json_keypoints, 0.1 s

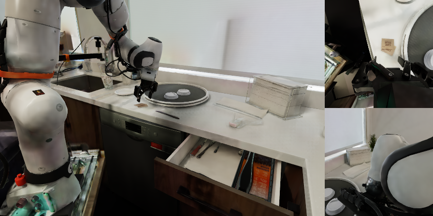R 299 509 59, -18 26 -95, 80 60 1, 78. Camera 287 -493 432, 11 91 -39, 99 -12 0
{"arm": {"points": [320.3, 478.0, 173.2, 259.1, 479.8, 58.8, 337.9, 538.7, 60.0]}}

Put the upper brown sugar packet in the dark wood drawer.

{"arm": {"points": [311.8, 502.9, 170.9, 251.1, 504.7, 56.4, 331.4, 560.6, 56.5]}}
